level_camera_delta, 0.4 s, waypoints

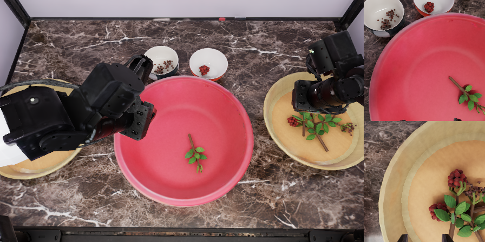R 298 579 334, 0 92 38, 99 4 -9, 31. L -85 496 267, 34 77 54, 89 -8 -44, 42. Camera 706, -1 90 44, 100 1 0

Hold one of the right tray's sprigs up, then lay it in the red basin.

R538507474493510496499 L498478509517524500505
